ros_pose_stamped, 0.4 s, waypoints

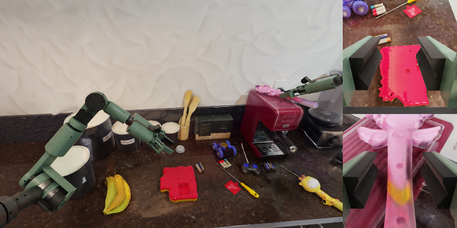R 840 -578 334, 65 48 -59, 59 -81 -1, 43. L 608 5 212, -1 -74 -67, -100 1 0, 35. Base. Camera 98 -2 690, 85 0 -53, -1 -100 -1
right_pose: {position: {x: 0.8399, y: -0.5780, z: 0.3341}, orientation: {x: -0.849, y: -0.273, z: -0.429, w: 0.142}}
right_gripper: {position: 0.0429}
left_pose: {position: {x: 0.6075, y: 0.0052, z: 0.2118}, orientation: {x: 0.641, y: -0.650, z: 0.286, w: 0.290}}
left_gripper: {position: 0.0351}
base: {forward: 0.0000, left: 0.0000, turn_left: 0.000}

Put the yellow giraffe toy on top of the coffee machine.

right_pose: {position: {x: 0.8283, y: -0.5808, z: 0.3540}, orientation: {x: -0.849, y: -0.275, z: -0.428, w: 0.144}}
right_gripper: {position: 0.0441}
left_pose: {position: {x: 0.6074, y: 0.0053, z: 0.2118}, orientation: {x: 0.641, y: -0.650, z: 0.286, w: 0.291}}
left_gripper: {position: 0.0340}
base: {forward: -0.0001, left: 0.0000, turn_left: 0.001}
